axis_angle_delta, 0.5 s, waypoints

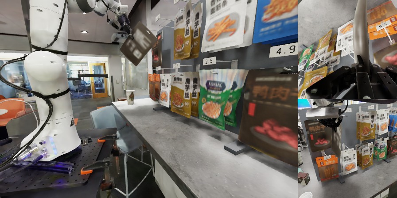R 339 459 579, 43 -18 -89, 36 93 -2, 7. Camera 316 -531 291, 13 97 -19, 99 -14 -3

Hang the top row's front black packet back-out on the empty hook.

position: 4.9 -8.1 -3.9; rotation: -0.43 -0.79 -0.44 38.4; gripper: 0.7
